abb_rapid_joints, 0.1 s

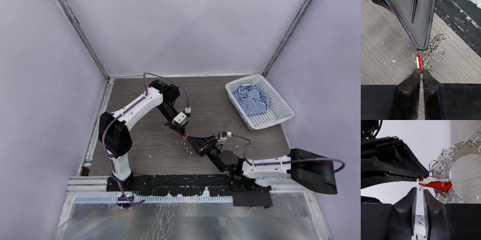R joints 71 67 8 58 35 90, 170 -16 183, 81 59 0, 0 0 -100, 11. L joints -36 109 99 -91 54 104, 198 20 187, -57 -59 -57, -72 69 0, 6. Camera -113 15 856, 49 2 -87, 0 -100 -3
T_ROB_R: MoveAbsJ [70.9,67.0,8.4,58.5,35.3,89.6], vmax, fine, tool0;
T_ROB_R: g_MoveTo 10.6;
T_ROB_L: MoveAbsJ [-35.5,109.3,99.2,-91.2,53.9,103.6], vmax, fine, tool0;
T_ROB_L: g_MoveTo 5.8;

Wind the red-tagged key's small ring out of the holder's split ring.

T_ROB_R: MoveAbsJ [71.6,66.0,7.6,57.6,36.2,89.6], vmax, fine, tool0;
T_ROB_R: g_MoveTo 10.7;
T_ROB_L: MoveAbsJ [-35.6,109.3,99.2,-91.0,53.6,103.3], vmax, fine, tool0;
T_ROB_L: g_MoveTo 0.0;
